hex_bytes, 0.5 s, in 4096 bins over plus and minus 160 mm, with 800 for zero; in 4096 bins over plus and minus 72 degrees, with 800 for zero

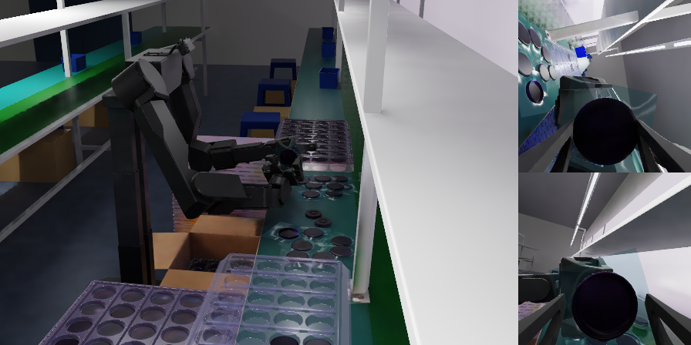R 96 620 1827, 31 -49 82, 88 -19 -44, 81. L 101 618 1843, 5 -13 -99, -19 -97 12, 60. Camera 799, 0 34 94, 100 0 0

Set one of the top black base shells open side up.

7FA7F47FC7FE8017FE8497E07E07F88087F7801836
